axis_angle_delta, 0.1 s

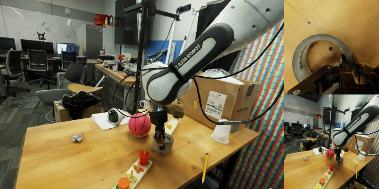R 486 69 46, -21 -17 -96, -70 72 3, 9. Camera 131 433 418, 80 -53 -30, -52 -85 10

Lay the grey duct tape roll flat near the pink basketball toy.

position: 1.3 0.0 -1.1; rotation: -0.27 -0.90 0.33 1.6; gripper: 0.0
